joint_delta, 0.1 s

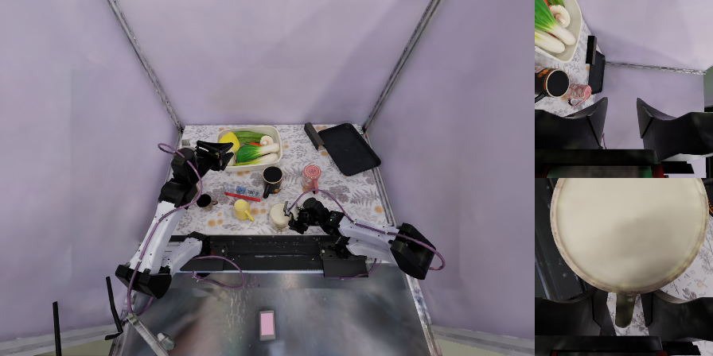R joints 51 57 15 -3 -17 -15, 123 -90 39, 21 71 -67, 96 -29 0, 47. L joints -16 51 58 -20 8 -86, 291 162 372, 89 -40 -22, 18 -13 98, 45. Camera -181 11 972, 51 1 -86, 1 -100 -1

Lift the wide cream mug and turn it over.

R500500500500500500499 L494497501513492487501
